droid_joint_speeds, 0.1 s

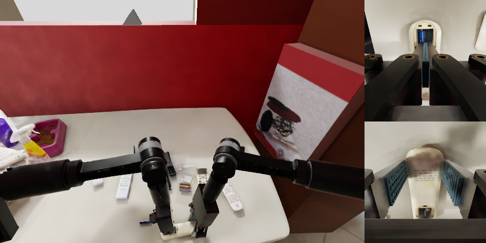R joints -23 74 -83 75 72 147, 358 -38 20, -4 19 -98, -99 -17 1, 43. L joints 17 80 -84 106 -82 6, 343 47 40, 1 -5 -100, 99 16 0, 0. Torso joints 270. Base. Camera 108 1 730, 77 0 -64, 0 -100 0

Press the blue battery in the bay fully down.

[0.00, 0.00, 0.00, 0.00, 0.00, 0.00, 1.00, 0.02, 0.00, 0.00, 0.02, 0.01, 0.00, 1.00, 0.000, 0.000, 0.000, 0.00]
